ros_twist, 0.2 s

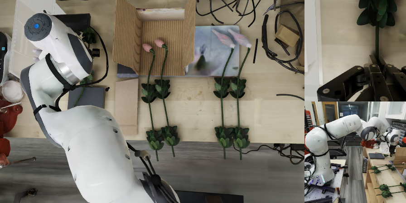R 731 359 19, 9 7 -99, 0 -100 -7, 7. Camera 469 -8 865, 12 15 -98, 2 -99 -15

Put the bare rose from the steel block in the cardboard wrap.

twist: {linear: {x: 0.012, y: -0.002, z: 0.032}, angular: {x: 0.00, y: 0.00, z: 0.00}}
gripper: {position: 0.006}
